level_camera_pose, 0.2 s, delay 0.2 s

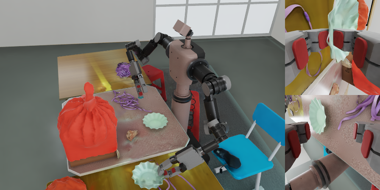R 5 1139 1682, 32 67 -67, -28 74 61, 106. L 98 1202 940, -81 57 -11, -57 -82 -8, 10. Camera 1264, 0 56 83, 100 0 0
R501785670532567433472574561106 L524800485419557489443418492010

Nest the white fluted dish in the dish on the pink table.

R500785670531567433472574561106 L527796485419558489443418492010
